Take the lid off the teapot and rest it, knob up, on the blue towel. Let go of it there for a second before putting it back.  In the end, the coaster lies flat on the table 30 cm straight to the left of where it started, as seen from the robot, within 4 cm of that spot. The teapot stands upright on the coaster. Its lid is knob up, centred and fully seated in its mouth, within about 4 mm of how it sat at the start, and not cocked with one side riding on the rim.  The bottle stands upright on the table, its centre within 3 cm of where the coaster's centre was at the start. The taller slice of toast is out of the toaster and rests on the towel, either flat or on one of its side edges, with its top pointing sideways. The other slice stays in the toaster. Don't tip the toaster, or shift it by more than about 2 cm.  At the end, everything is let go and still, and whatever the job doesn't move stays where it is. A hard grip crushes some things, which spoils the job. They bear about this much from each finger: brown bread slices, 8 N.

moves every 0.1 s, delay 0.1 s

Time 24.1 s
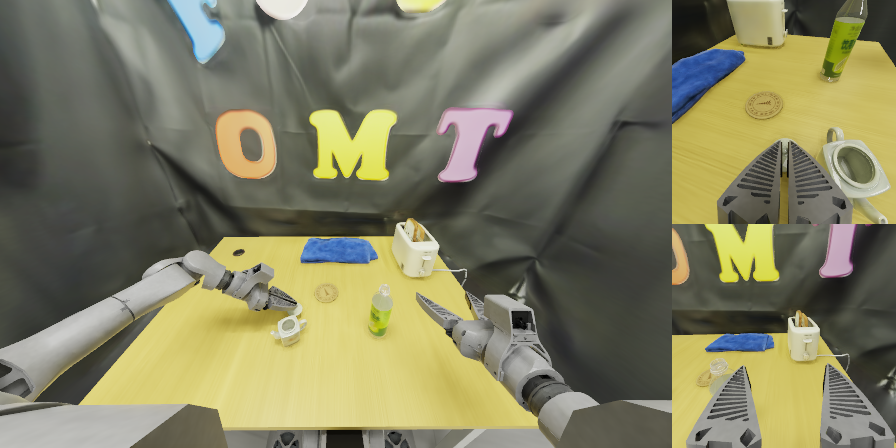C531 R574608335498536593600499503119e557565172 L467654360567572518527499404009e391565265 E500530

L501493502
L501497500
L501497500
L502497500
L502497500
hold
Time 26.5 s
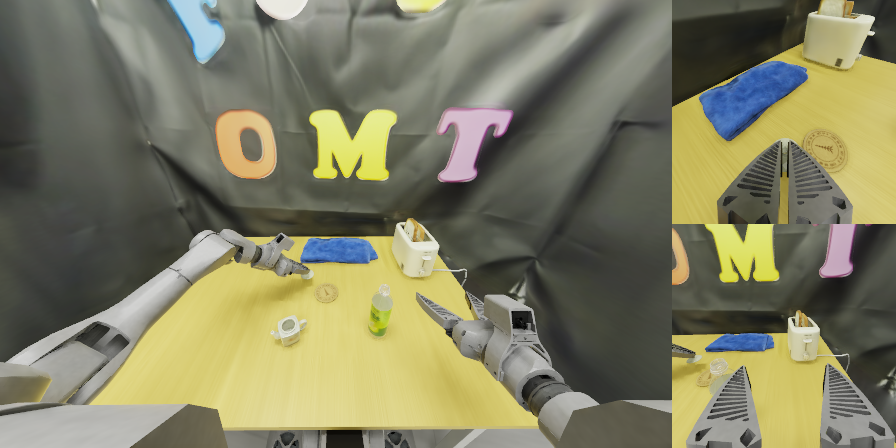C531 R574608335498536593600499503119e557565172 L475646397555571544565498424009e403574280 E500530

L506496526501492500500
L506497525500492500500
L505497533500489501500
L508495538500488500500
L508496526500492500500
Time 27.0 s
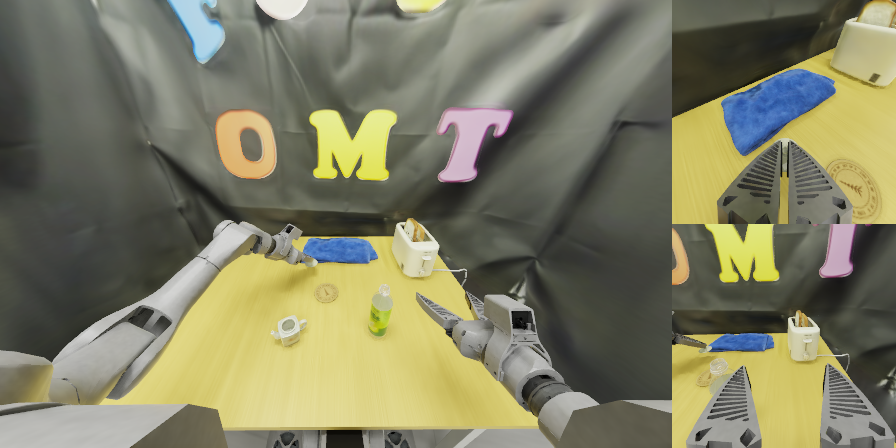C531 R574608335498536593600499503119e557565172 L477644412546571554577498437009e413577289 E500530

L507496526500492500500
L505496532500490501500
L508494537501488501500
L507495526501492500500
L509500524500494500500
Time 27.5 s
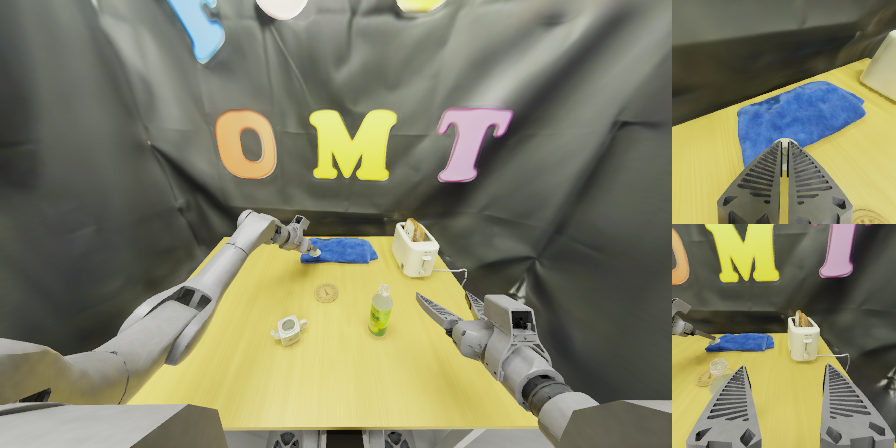C531 R574608335498536593600499503119e557565172 L481642427536571561587498450009e425577299 E500530

L504504530500492501500
L508502531501493500500
L508501525501495500500
L504504519501497500500
L502507514
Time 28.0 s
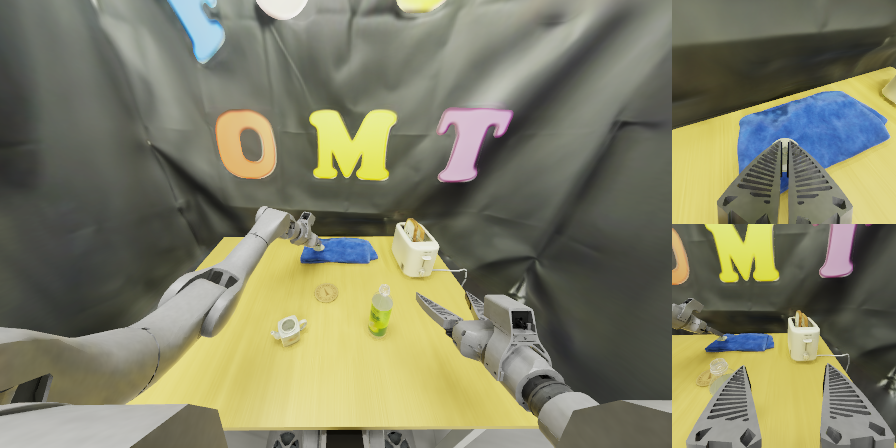C531 R574608335498536593600499503119e557565172 L484644439530571564591498460009e435573307 E500530

L500508510
L501507508
L501505506
L500505505
L500505505
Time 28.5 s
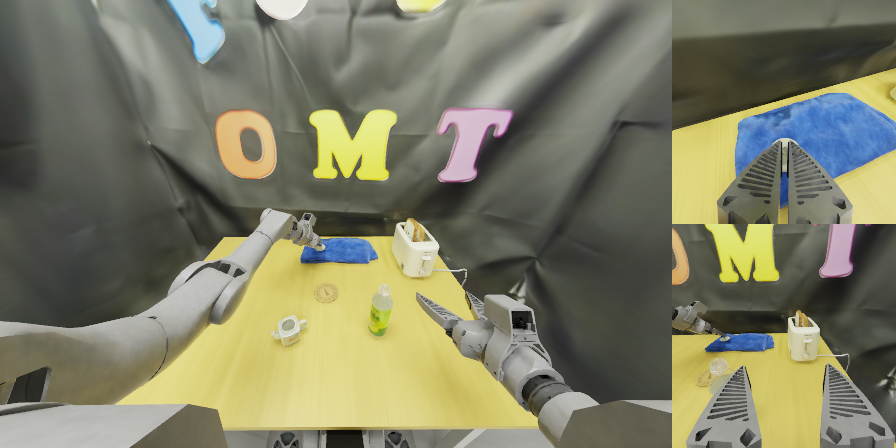C531 R574608335498536593600499503119e557565172 L484647443529571564592498461009e438569310 E500530

L500505505
L501504505
L501503504
L501501502
hold
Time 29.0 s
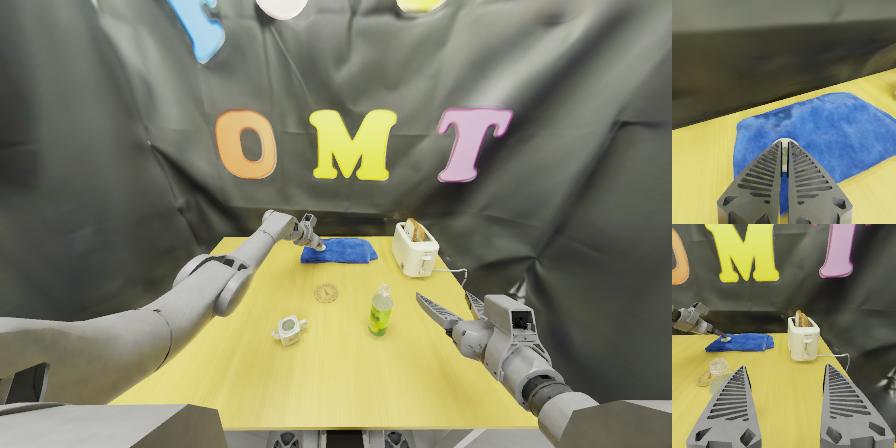C531 R574608335498536593600499503119e557565172 L484649445529571564592497461009e439567312 E500530

hold
hold
L500503500
L500504500
L499505500
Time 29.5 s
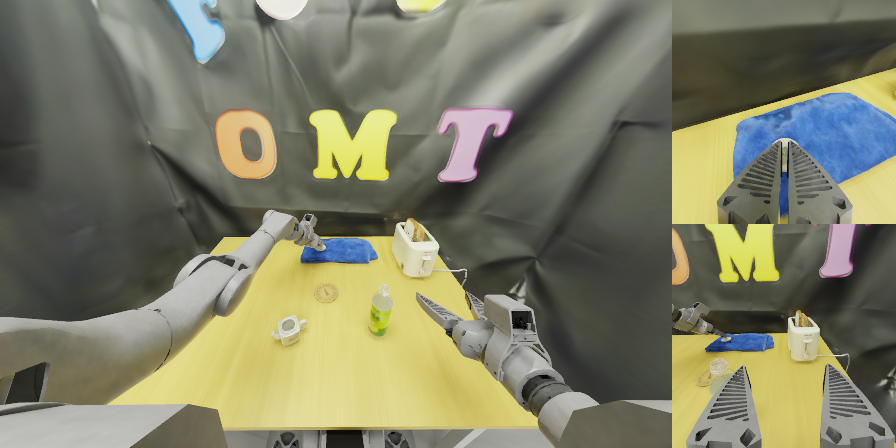C531 R574608335498536593600499503119e557565172 L484649445529571565592498460009e440567312 E500530

L499505500
L500504500
L500504500
L500504500
L499504500
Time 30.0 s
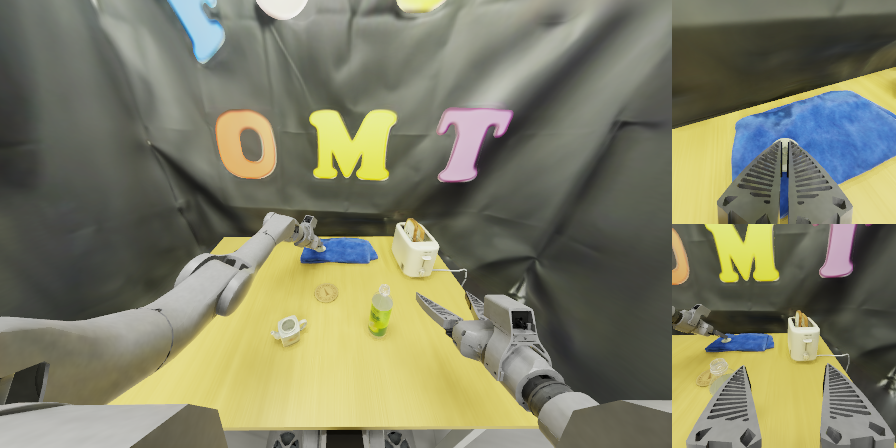C531 R574608335498536593600499503119e557565172 L484651445529571565592498460009e440567312 E500530

L499505499
L500500500
hold
hold
hold
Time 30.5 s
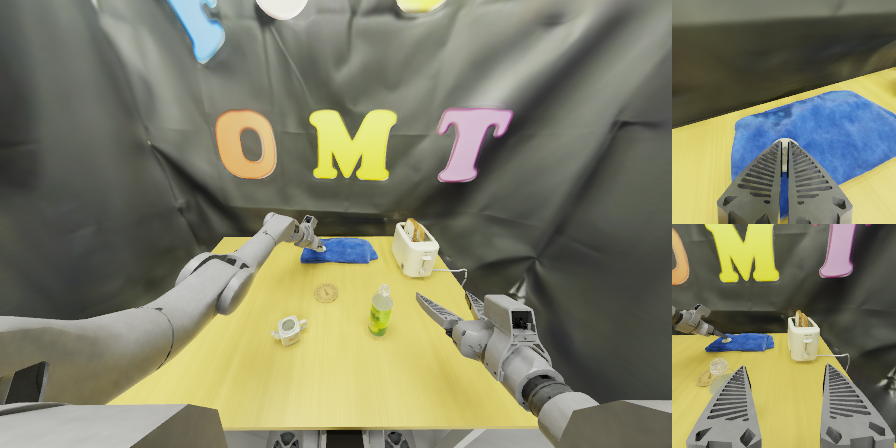C531 R574608335498536593600499503119e557565172 L484651445529570565592498460009e440566313 E500530

L499499500
L499497500
L500498500500500500540
L499499500500500500540
L498500500500500500540
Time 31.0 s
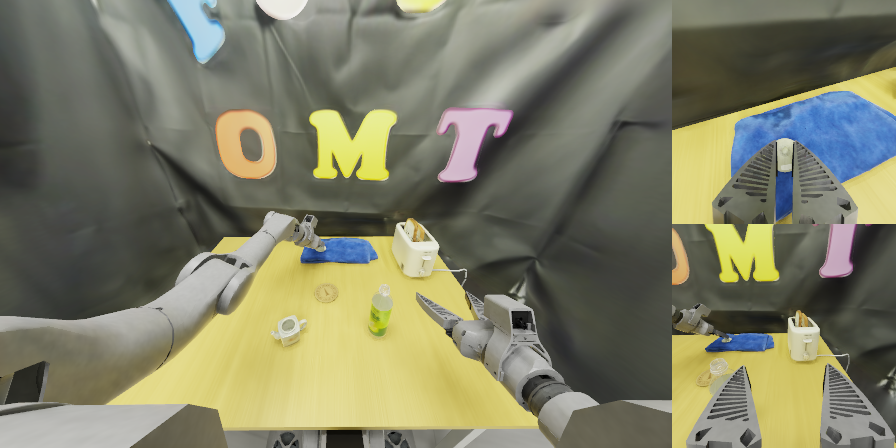C531 R574608335498536593600499503119e557565172 L485650445529571564592498460034e440566313 E500530

L498501500500500500526
L498501500500500500515
L499501500500500500505
L499501500
hold
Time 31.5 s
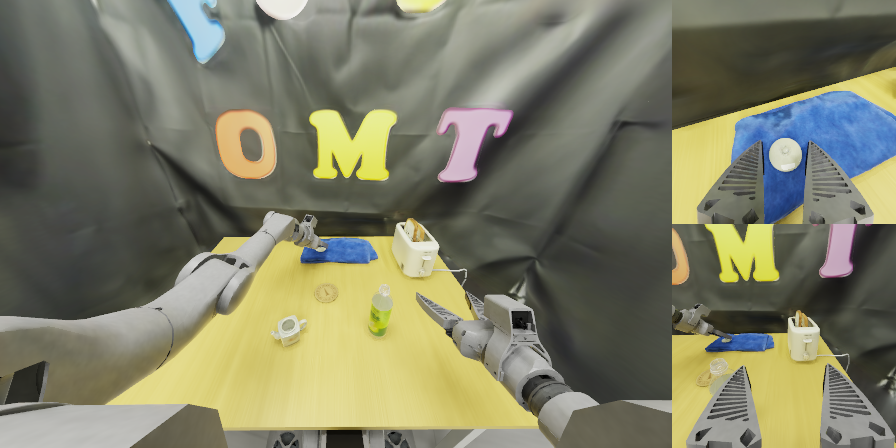C531 R574608335498536593600499503119e557565172 L485650445529571564592498460068e440566313 E500530

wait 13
L500499500500500500460
L500499500500500500460
L500500500500500500460
L500500500500500500483
L500500500500500500491
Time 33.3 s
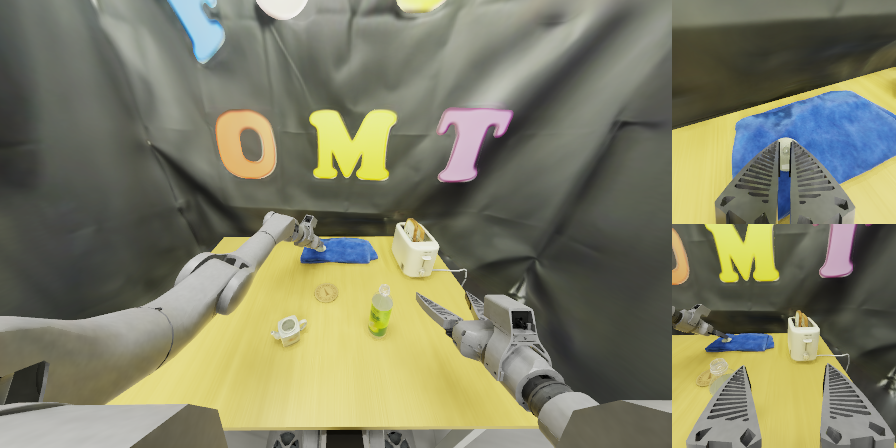C531 R574608335498536593600499503119e557565172 L484650445529571564592498460012e440566313 E500530

hold
hold
hold
L500485497
L499471495
L496476482501501499500
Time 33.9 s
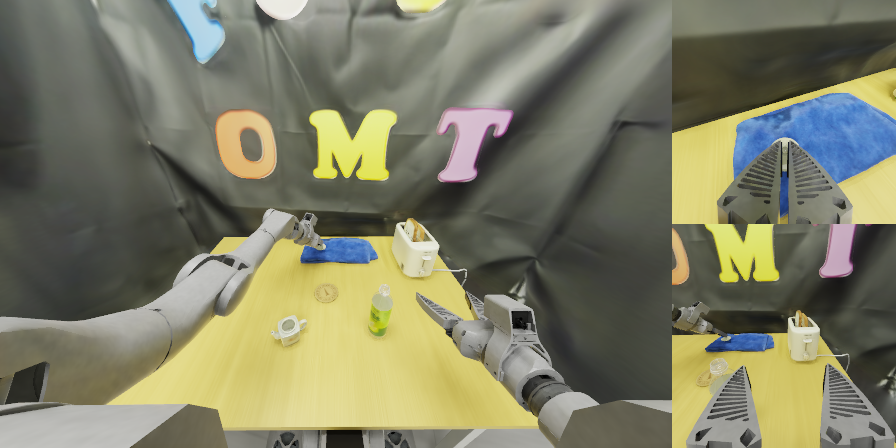C531 R574608335498536593600499503119e557565172 L484646445529571564592499460009e438568311 E500530

L495487469501502498500
L493496462501503499500
L493500461501503499500
L494503460500503499500
L494505458500504499500
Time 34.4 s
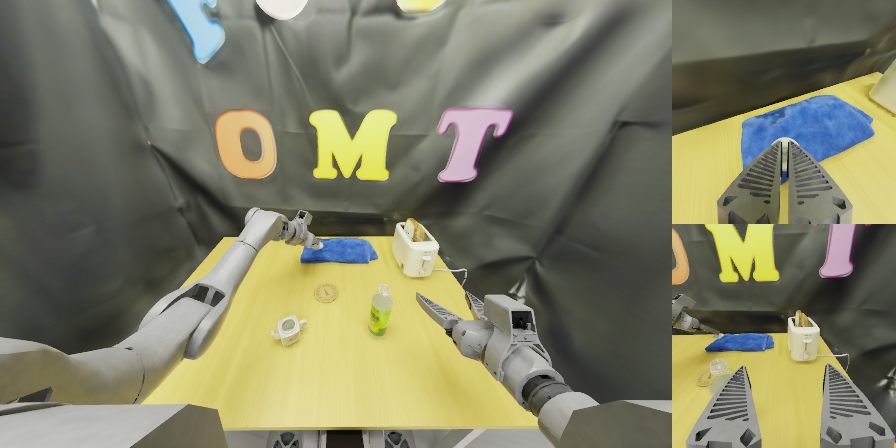C531 R574608335498536593600499503119e557565172 L482638431533568566590499456009e428579299 E500530

L497505473
L496505473500502499500
L497501467501503498500
L495503460501504498500
L497505472
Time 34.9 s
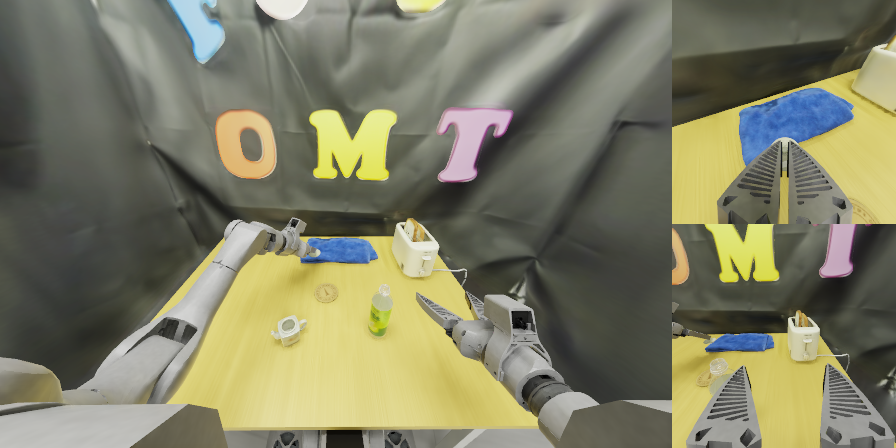C531 R574608335498536593600499503119e557565172 L479637416538565566587498451009e421586286 E500530

L497505472500502499500
L497501466501503499500
L496503459500504499500
L499504473500503499500
L498504473500503499500
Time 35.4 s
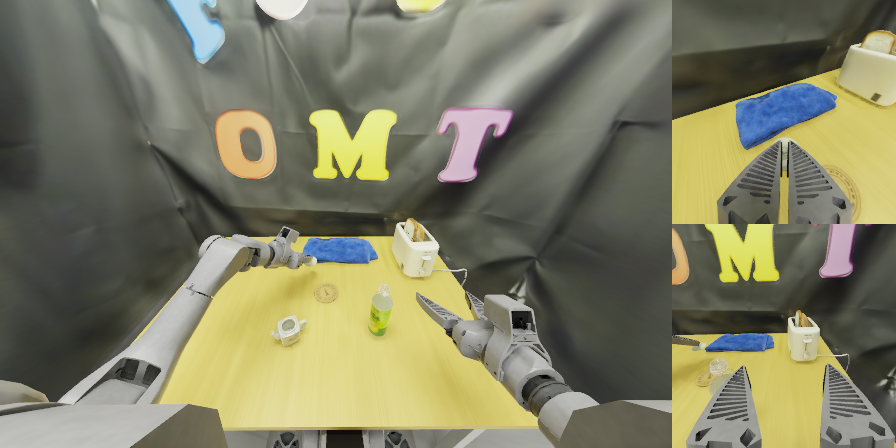C531 R574608335498536593600499503119e557565172 L477637402541563565585499447009e414590271 E500530

L497500467501503498500e482498469
L496501460501504499500e480497463
L496503474
L499503473500503499500
L497499467501503498500
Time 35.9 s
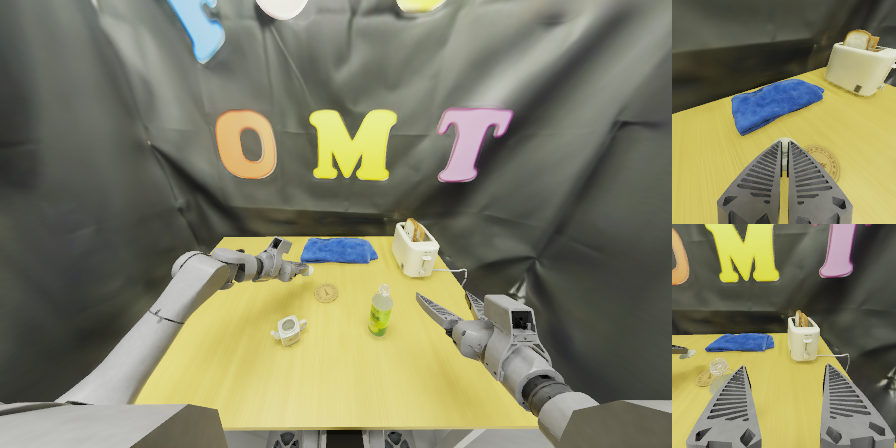C531 R574608335498536593600499503119e557565172 L475636389545562564582499443009e407589258 E500530

L497501460501504499500
L500504472500503499500
L500504472500503499500
L498500466501503498500
L498501459501504498500
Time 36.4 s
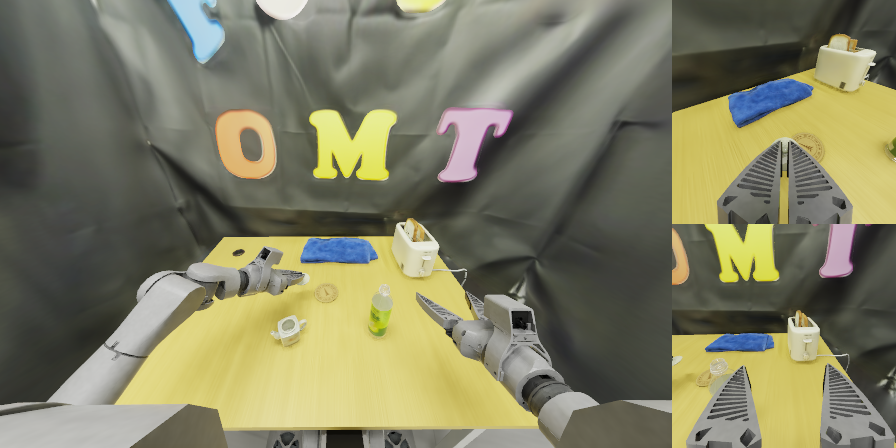C531 R574608335498536593600499503119e557565172 L472635375549559564580500440009e403587244 E500530

L501504471500503499500
L501503471499503499500
L498499467501504498500
L497500460501504498500
L499504471
